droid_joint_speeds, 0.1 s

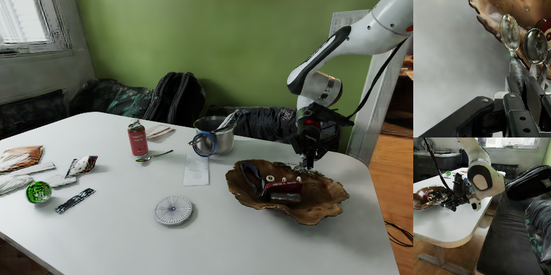R joints -24 58 4 -83 31 86 -6, 497 -36 45, -46 76 -45, 64 64 42, 13. Camera 243 572 430, 71 -56 -43, -64 -77 -4

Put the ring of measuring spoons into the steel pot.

[0.26, -0.52, -0.12, -0.51, -0.12, 0.45, 0.24, 1.00]
